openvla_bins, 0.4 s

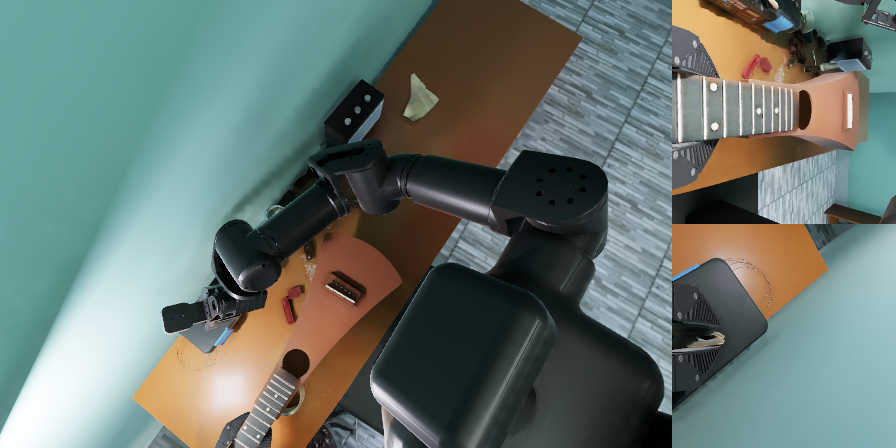R -313 214 893, -51 34 79, -30 -93 20, 19. L -170 433 811, 47 -60 64, 84 53 -12, 51. Camera 1041, 0 -21 -98

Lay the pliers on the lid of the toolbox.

126 130 130 127 126 129 95 128 128 128 128 128 128 23
